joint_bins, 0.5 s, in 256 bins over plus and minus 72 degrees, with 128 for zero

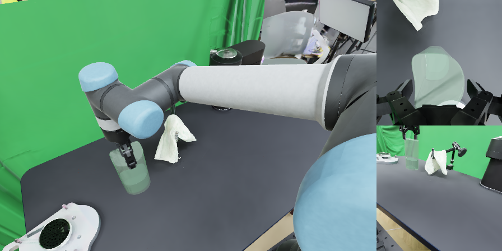R joints -159 -77 99 -113 -90 109, 478 321 210, 0 0 -100, -100 -3 0, 85. Camera 57 334 748, 60 -32 -73, -47 -88 0

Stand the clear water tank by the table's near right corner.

128 130 131 123 128 128 255
